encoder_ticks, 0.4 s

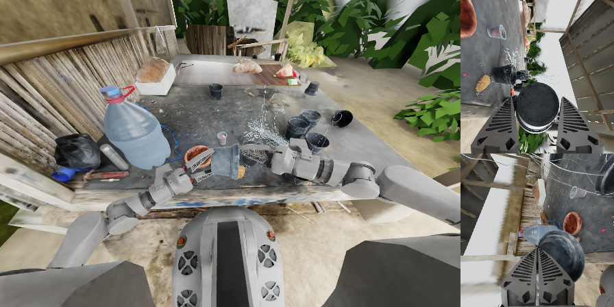R joints -116 -69 36 -135 138 -26 10, 361 -60 348, 50 85 -17, -2 -19 -98, 1. L joints 87 29 -12 -116 -112 54 -15, 367 53 273, 55 -83 4, 0 5 100, 119. Base. Head -5 50. Camera 46 19 699, 64 -7 -76, -7 -100 3
734,1258,2453,518,3621,1753,2158,1,3037,2377,1907,730,777,2658,1882,119,0,0,2048,1996,2614

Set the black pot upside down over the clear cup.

734,1258,2453,518,3621,1753,2158,0,3038,2373,1912,725,780,2654,1885,113,0,0,2048,1996,2614
